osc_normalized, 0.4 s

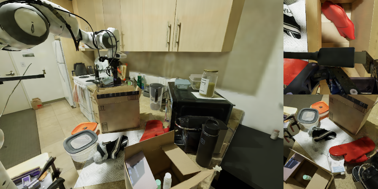R 626 284 393, -5 2 -100, 47 88 0, 51. Camera 187 -458 611, 65 67 -36, 72 -70 0

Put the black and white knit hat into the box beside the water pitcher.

[-0.057, -0.060, -0.016, 0.013, 0.005, -0.067, -0.99]
